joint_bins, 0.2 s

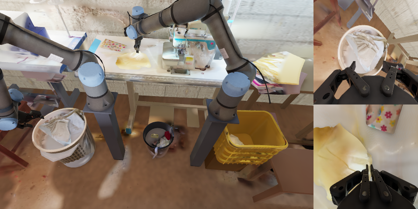R joints -33 -136 -76 -53 89 -28, 536 214 778, 8 8 -99, 99 -11 7, 9. L joints 31 -136 -117 -39 78 85, -54 798 575, 37 -22 -90, 53 -75 40, 87. Camera -619 -2 1512, 65 3 -76, 7 -100 3

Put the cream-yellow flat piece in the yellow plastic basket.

128 128 128 128 128 128 0 128 129 128 128 128 128 254
